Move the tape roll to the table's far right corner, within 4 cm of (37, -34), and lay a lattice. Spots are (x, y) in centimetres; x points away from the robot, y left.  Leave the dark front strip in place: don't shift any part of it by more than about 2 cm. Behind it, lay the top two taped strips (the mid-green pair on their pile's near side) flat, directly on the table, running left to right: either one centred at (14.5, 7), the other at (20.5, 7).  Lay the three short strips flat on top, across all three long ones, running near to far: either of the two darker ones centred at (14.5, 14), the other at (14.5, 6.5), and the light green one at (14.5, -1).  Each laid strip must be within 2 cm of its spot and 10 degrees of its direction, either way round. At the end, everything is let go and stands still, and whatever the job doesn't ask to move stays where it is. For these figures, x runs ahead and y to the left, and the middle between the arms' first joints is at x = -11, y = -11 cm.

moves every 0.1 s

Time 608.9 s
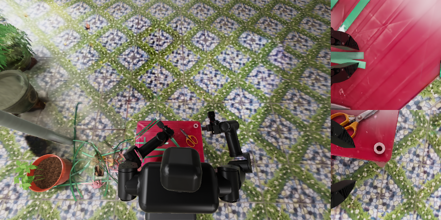C566 R592815347496596526598500517067e614747262 L511846334507600506572490569027e450757272

L497501500
L498501499
L498501499
hold
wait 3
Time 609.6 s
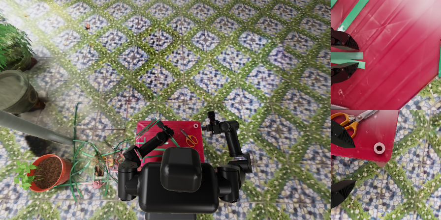C566 R592815347496596526598500517067e614747262 L510846334507600507572490569027e449756272

L500500500500500501474
L500500500500500501474
L499501499499501500481
L499501499499500500489
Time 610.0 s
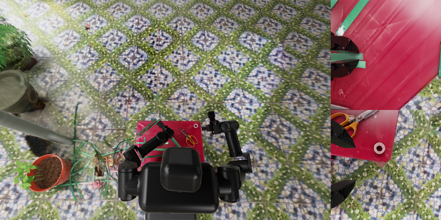C566 R592815347496596526598500517067e614747262 L510846334507600506572491568013e449756272

L499494500500500500489
L499488500500500500489
L485473499
L470460497e457492496
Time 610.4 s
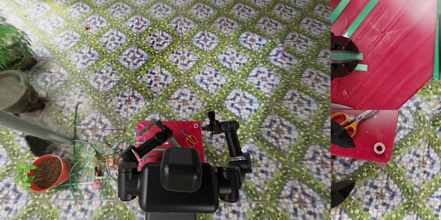C566 R592815347496596526598500517067e614747262 L505839332506600505572492569013e444756271

L477472500e468492499
L496488502
L506496501
L504497502
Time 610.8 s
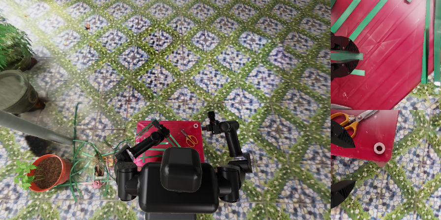C566 R592815347496596526598500517067e614747262 L501835332506600506572492569013e437754271

L503497502
L503498502
L502499501
hold
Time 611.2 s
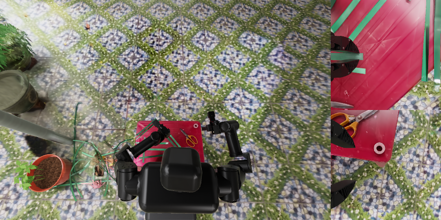C566 R592815347496596526598500517067e614747262 L502834332507600506572491568013e437754271

hold
hold
L488500498500508501490
L476500496499516502490
L467500498500519503490
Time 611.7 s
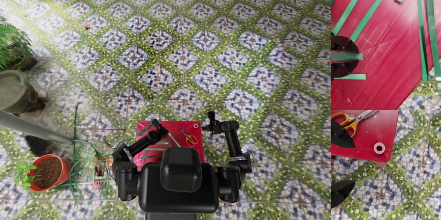C566 R592815347496596526598500517067e614747262 L497835331506600504582492557013e432751272

L470499499500519503490
L470499497500519503490
L469499497500519503490
L468500497499518503490
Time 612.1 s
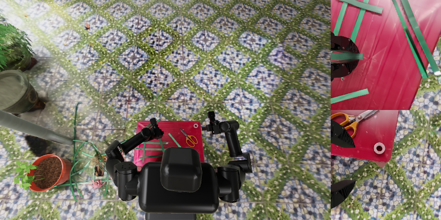C566 R592815347496596526598500517067e614747262 L486834329504600502595495532013e423745275

L469501497499518503490
L469505498500519503490
L472508498500517503490
L481507499499511502490
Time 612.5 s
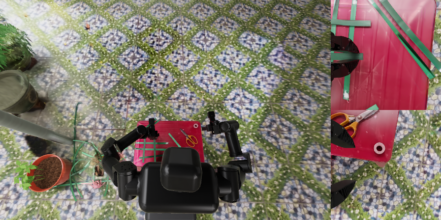C566 R592815347496596526598500517067e614747262 L476836328502600501600498507013e418740278

L489509500499506502490
L493512501500503501490
L496513499500503501490
L496510499
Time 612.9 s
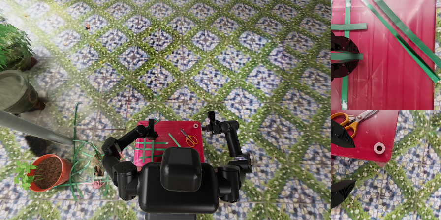C566 R592815347496596526598500517067e614747262 L473841328500600500600500502013e419740279

L497507500500502500490
L498507501
L498507500
L500508500
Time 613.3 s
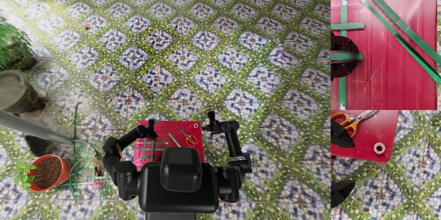C566 R592815347496596526598500517067e614747262 L473843328501600500600499500013e420740279

L499508500
L499505499
hold
hold
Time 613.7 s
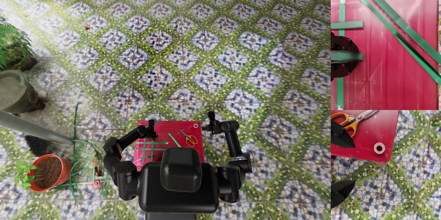C566 R592815347496596526598500517067e614747262 L473845328501600500600499500013e421741280

hold
L500500500500500501516
L500499500500500501516
L513484499500495500513
L526469498500489500506
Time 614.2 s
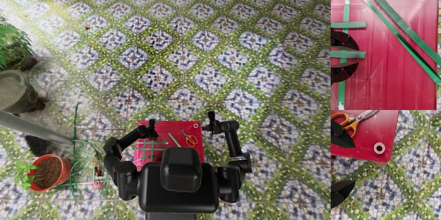C566 R592815347496596526598500517067e614747262 L475841328499600500600501506026e421742279

L537477498500488499500
L539492497500488499500
L539499495500488499500
L524499497500493499500
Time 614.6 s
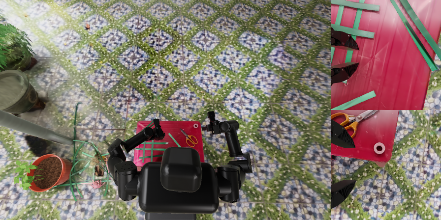C566 R592815347496596526598500517067e614747262 L489837327500600500598500522027e427746278

L524499497500493499500
L529499499500490500500
L540500496499489499500
L523501497499493500500
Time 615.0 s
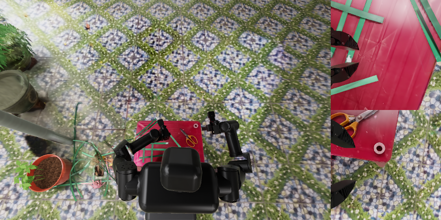C566 R592815347496596526598500517067e614747262 L501836326500600500594499534027e436750277

L521502497500492500500
L527503498500489501500
L537503495499489500500e528506503
L523503497499493500500e517501506
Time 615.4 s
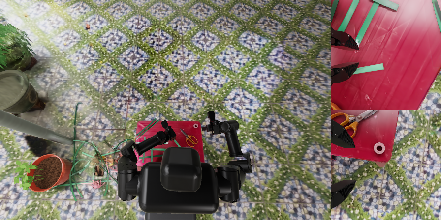C566 R592815347496596526598500517067e614747262 L512837325500600500588500547027e445753277

L515506500500495500500
L514508501501494500500
L515508498500494500500
L511508496499495501500e511499505
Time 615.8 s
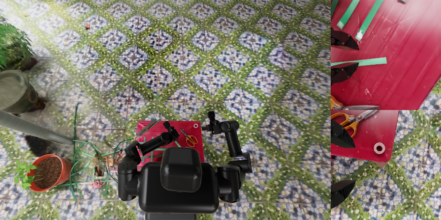C566 R592815347496596526598500517067e614747262 L517840325500600500584500554027e450754277

L509506498500496501500e508497507
L507503501
L506503501500498500500
L506504500499497500500
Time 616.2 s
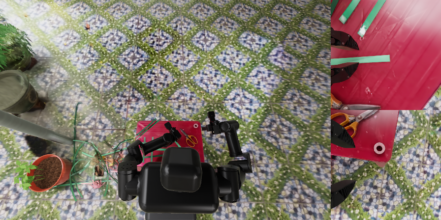C566 R592815347496596526598500517067e614747262 L520842325500600500582500557027e453753279

L506503500500497500500
L506503500500497500500e505496507
L503502499e502496507
hold
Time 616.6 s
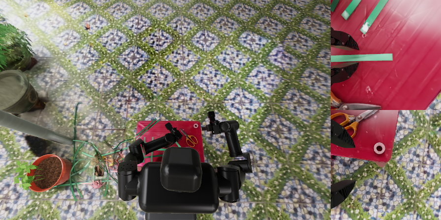C566 R592815347496596526598500517067e614747262 L522843325500600500580500559027e455753280

hold
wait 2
L501503501
L501506502500498500500
L501507501
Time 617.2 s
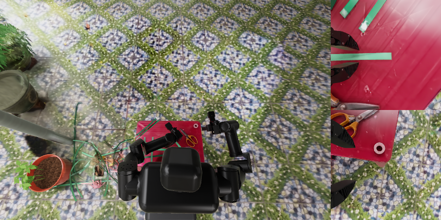C566 R592815347496596526598500517067e614747262 L523844326500600500580500560027e456752281

L501506501500498500500
L501505499500498500500
L500506499500497500500e501497505
L500504499e499496506
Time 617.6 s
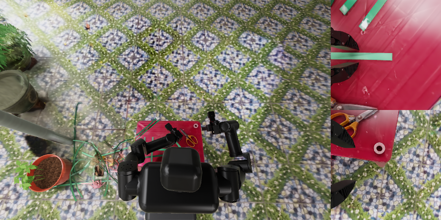C566 R592815347496596526598500517067e614747262 L523846325500600500578500563027e458752281

L498501501
hold
hold
hold
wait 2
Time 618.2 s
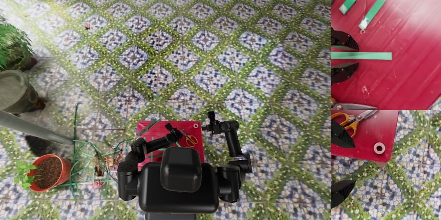C566 R592815347496596526598500517067e614747262 L523846326500600501578500563027e458752282

L499501500499500500474
L499501500499500500474
L498501500500500500481
L498501499500500500489
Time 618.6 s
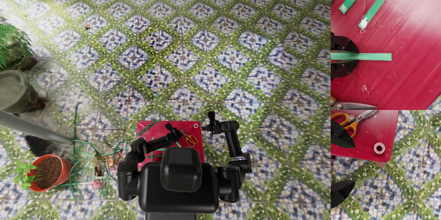C566 R592815347496596526598500517067e614747262 L523846326500600501578499563013e457751282

L499496499500500500489
L499490498500500500489
L486473493
L473460487e453493501
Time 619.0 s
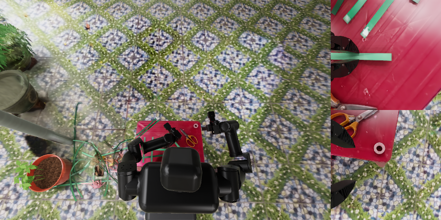C566 R592815347496596526598500517067e614747262 L518840324499600500577501563013e451751282

L481473492e467493503
L499489498
L505497500
L503498501
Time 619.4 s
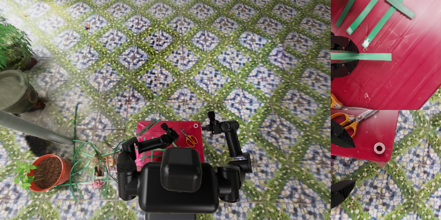C566 R592815347496596526598500517067e614747262 L514835322500600500578500563013e444750282

L503498501
L503498501
L503498501
L502498500
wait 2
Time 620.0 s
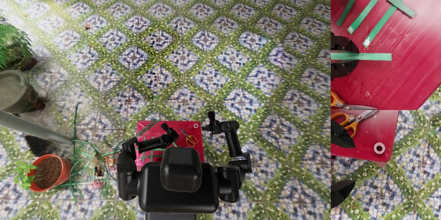C566 R592815347496596526598500517067e614747262 L515835322500600501578499563013e443749282

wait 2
L490500497499507500490
L480500493499515500490
L473501492500518501490
L475500490501518501490
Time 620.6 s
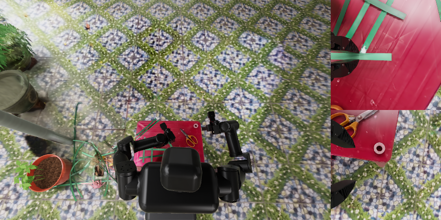C566 R592815347496596526598500517067e614747262 L508835319500600500589500546013e435746283

L476500490501518500490
L475500491500518500490e475482506
L474500491500518501490e477482507
L474500492500518501490
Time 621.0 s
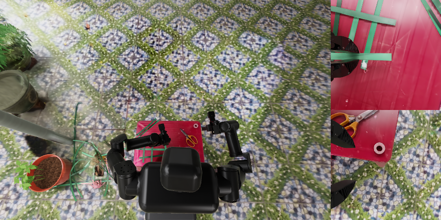C566 R592815347496596526598500517067e614747262 L499835315500600500598500521013e426740285

L476506492500517500490
L479510494500516500490
L486508495500511501490
L491509498500505501490
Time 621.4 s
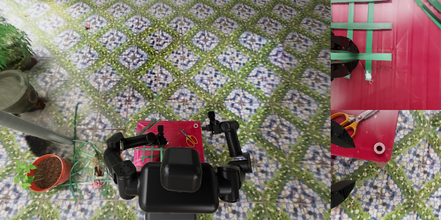C566 R592815347496596526598500517067e614747262 L493838313500600500600500503013e422737285

L495511499
L495512498500501501490
L498510497
L499508496499502500490
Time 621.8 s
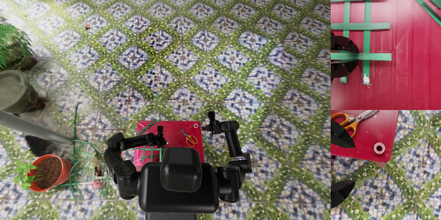C566 R592815347496596526598500517067e614747262 L491841313500600500600500501013e423737285

L499508497
L499509499
L499509499
L499507498
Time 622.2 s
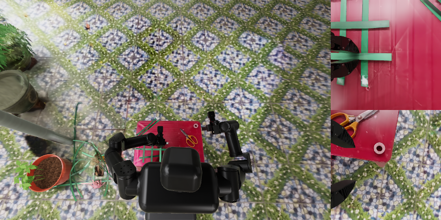C566 R592815347496596526598500517067e614747262 L491844313500600500600500500013e424738286

L500504497
L500502498
L500502498
L500502498
L500501497
L500501498
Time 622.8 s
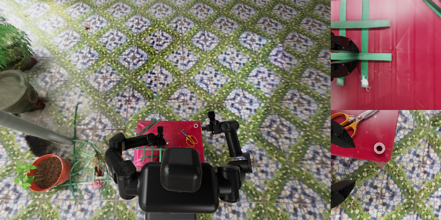C566 R592815347496596526598500517067e614747262 L491845313500600500600500500013e424738285

hold
hold
hold
L500499500500500500540
L500499500500500500540
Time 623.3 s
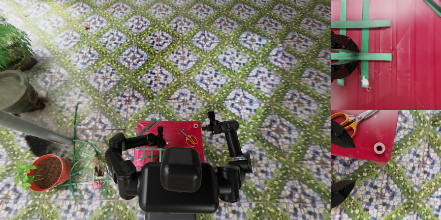C566 R592815347496596526598500517067e614747262 L491845313500600500600500500026e423738285

L488482502502500500540
L477466503503500500522
L468472508504499500509
L467484509504500499500
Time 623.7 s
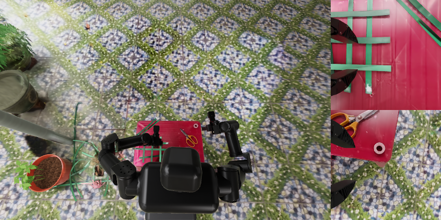C566 R592815347496596526598500517067e614747262 L482836313500600503600500500056e414732282

L464491507
L463492507503499500500
L464493508504499500500e477487483
L463493506503500500500e479488482
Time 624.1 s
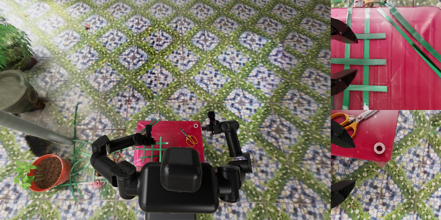C566 R592815347496596526598500517067e614747262 L467833315500600507600500500056e404726277

L479496503
L478495504502499500500
L472492505503500500500
L461490506503500501500
